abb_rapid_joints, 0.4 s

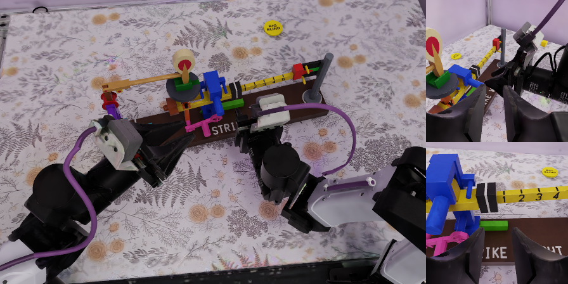R joints 50 97 27 67 41 2, 336 -72 126, 99 16 -3, 16 -99 0, 33. L joints -42 51 23 36 12 -2, 232 53 259, 58 -80 15, -81 -59 0, 20. Camera -47 19 813, 42 -2 -91, -7 -100 -1
T_ROB_R: MoveAbsJ [50.5,96.5,26.9,67.0,41.1,2.0], vmax, fine, tool0;
T_ROB_R: g_MoveTo 33.4;
T_ROB_L: MoveAbsJ [-42.1,51.1,22.9,36.1,12.4,-1.7], vmax, fine, tool0;
T_ROB_L: g_MoveTo 19.7;

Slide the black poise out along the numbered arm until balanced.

T_ROB_R: MoveAbsJ [50.0,97.4,27.8,66.6,39.8,1.7], vmax, fine, tool0;
T_ROB_R: g_MoveTo 32.6;
T_ROB_L: MoveAbsJ [-42.4,51.2,22.4,38.4,11.0,-2.0], vmax, fine, tool0;
T_ROB_L: g_MoveTo 19.9;
